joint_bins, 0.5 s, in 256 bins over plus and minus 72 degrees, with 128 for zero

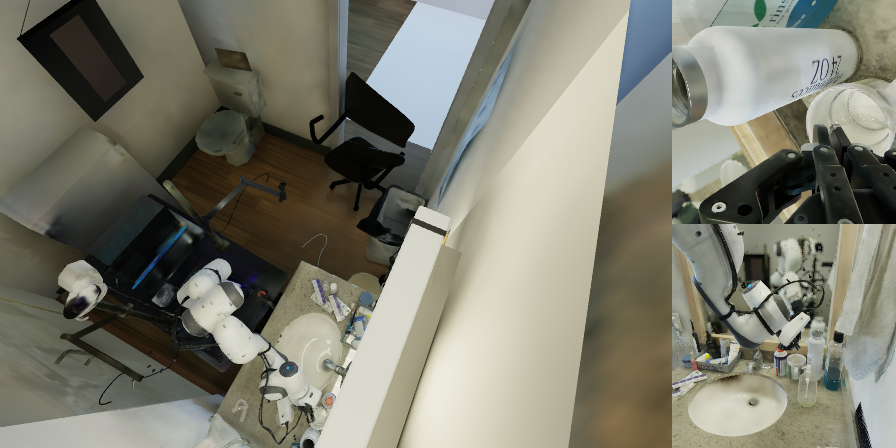R joints -13 27 -8 -113 -56 171 -20, 687 -225 184, 46 -36 -81, -65 49 -59, 8. Camera 703 -46 1782, -22 38 -90, 87 50 0

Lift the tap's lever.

127 130 129 131 130 127 126 0
